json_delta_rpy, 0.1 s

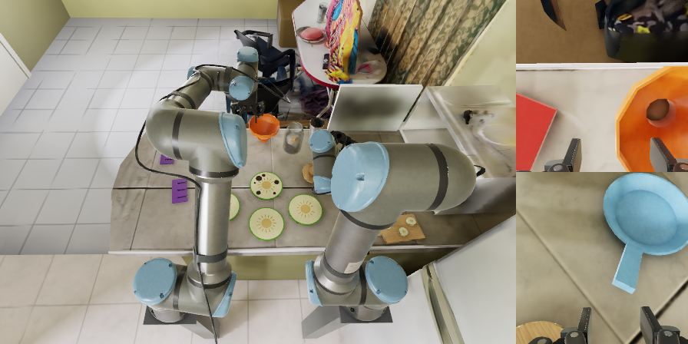R 467 -290 77, 28 -44 -85, -63 -75 18, 46. L 690 70 120, -1 -1 -100, 0 -100 1, 62. Camera -191 47 997, 57 -2 -82, -1 -100 1

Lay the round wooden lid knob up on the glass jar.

{"right": {"position": {"x": -9.2, "y": 10.3, "z": 4.0}, "rotation": {"roll": 2.7, "pitch": 1.9, "yaw": 3.2}}, "left": {"grip": 0.71}}
